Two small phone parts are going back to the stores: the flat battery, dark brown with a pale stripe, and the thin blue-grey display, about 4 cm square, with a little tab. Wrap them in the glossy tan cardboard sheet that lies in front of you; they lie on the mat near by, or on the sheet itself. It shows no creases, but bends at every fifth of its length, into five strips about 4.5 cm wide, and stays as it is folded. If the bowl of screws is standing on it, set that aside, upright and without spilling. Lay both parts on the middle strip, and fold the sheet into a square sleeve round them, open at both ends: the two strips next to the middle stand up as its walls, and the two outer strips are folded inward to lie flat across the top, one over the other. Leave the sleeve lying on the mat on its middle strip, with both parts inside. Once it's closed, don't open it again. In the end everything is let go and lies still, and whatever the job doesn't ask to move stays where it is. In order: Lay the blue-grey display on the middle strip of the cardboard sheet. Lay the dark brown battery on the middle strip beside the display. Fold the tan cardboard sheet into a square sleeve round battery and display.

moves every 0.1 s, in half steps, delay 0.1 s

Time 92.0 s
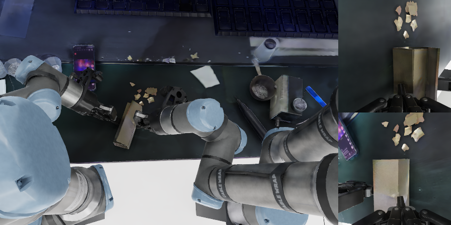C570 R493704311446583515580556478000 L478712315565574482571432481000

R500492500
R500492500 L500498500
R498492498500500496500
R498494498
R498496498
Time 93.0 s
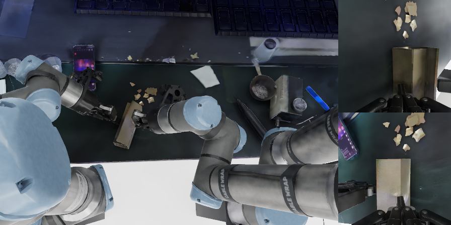C570 R493702311449585515581553477000 L478712315565574482571432481000

R490496503500500498500
R481492506498498496500 L500500500500498500500
R471488509497498494500
R471488509497498494500 L500500500
R467488510
R465488510
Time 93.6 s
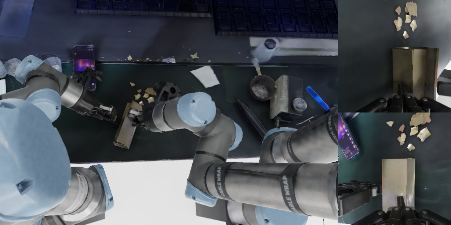C570 R490701312450586514583552478000 L478712315565574482571432481000

R465500510
R465512510
R471518509
R475524507
R479526506
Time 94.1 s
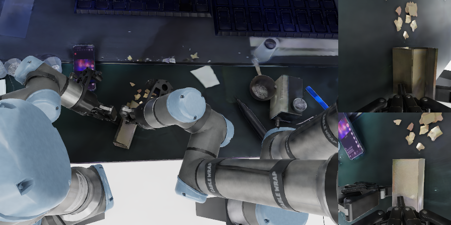C570 R485701313451586513583551477000 L478712315566574483571432481000

R484526504
R488524503
R492518503
R494512501
R496508500
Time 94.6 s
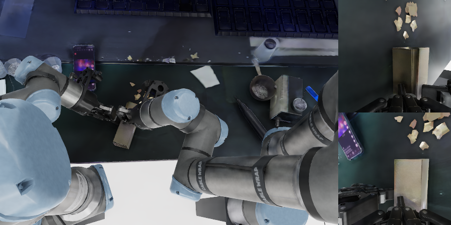C570 R482705314451586513583551477000 L478712315566574483571432481000

R498504500
L496500500500500502500
L492498501
R502496500 L484490504503500506500
R502490500 L477482507503498510500
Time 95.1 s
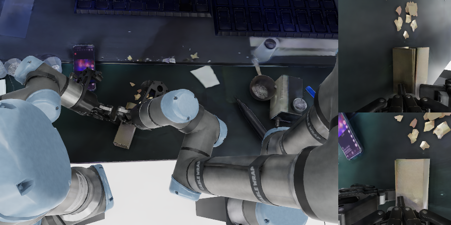C570 R482705314451586513583551477000 L478712315565574482571432481000

R504486500 L471474507503498512500
R504484500 L473476507503498512500
R520452496500500500514 L465454510504500516516
R533422492500500500514 L457434511506500521516
R553394486500500500531 L453418513506500521532
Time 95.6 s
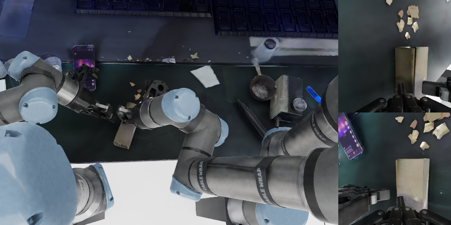C570 R483703314451586513583551478000 L474708316561578484575437480000

R570376482500500500531 L451410513506500521532
R565398483500500500540 L463426510504500516540
R551424486500500498534 L474446505503500510532
R537452492500500498528 L486466504501500506525
R526470495500500498517 L492478501500498502516
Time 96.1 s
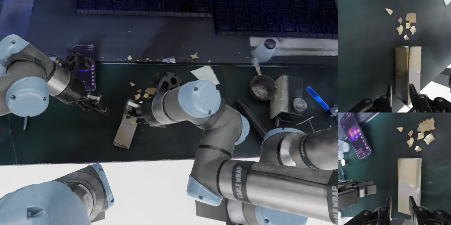C570 R490687311451586513583551478035 L468697317553583486581445479036

R518478496500500500511 L496486500500498502509
R514482498 L496490500
R510486499 L498492500
R510488499 L498492500
R510492499 L498494502
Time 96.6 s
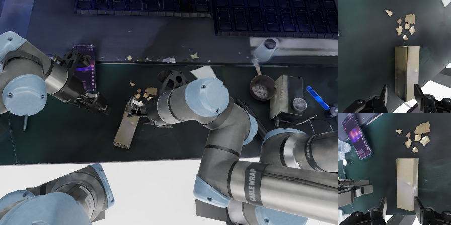C570 R493684311451586513583551478049 L467695317553584486581446479049

R508492499 L498494502
R508494499 L498494502
R508494499 L498494500
R508494499 L498496500
R508494499 L498496500
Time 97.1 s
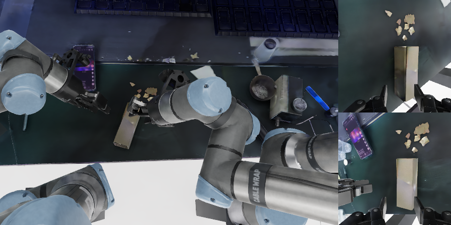C570 R494683311451586513583551478049 L467694318553584486581446479049

R508494497 L498496500
R508494497 L498496500
R508494497 L498496500
R508494499 L498496500
R508494499 L498496502
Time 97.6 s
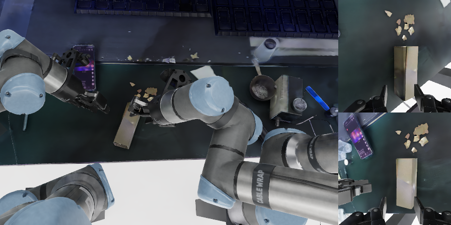C570 R495682310451586513583551478049 L467693318553584486581446479049

R506496499 L500496502
R504496500
R504498500
hold
hold
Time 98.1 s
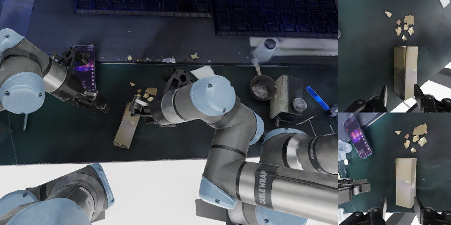C570 R495681310451586513583551478049 L467693318553584487581446479049

hold
hold
hold
hold
hold
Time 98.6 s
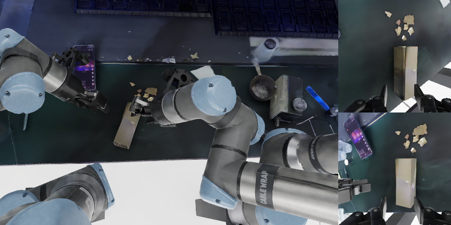C570 R496681310451586513583551478049 L467692318553584486581446479049

hold
hold
hold
hold
hold
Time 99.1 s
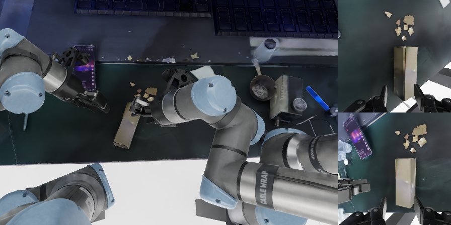C570 R496681310451586513583551478049 L467692318553584487581446479049

hold
hold
hold
hold
hold
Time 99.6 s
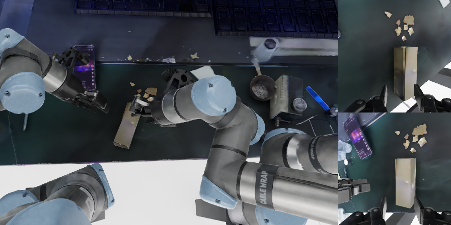C570 R496681310451586513583551478049 L467692318553584487581446479049

done
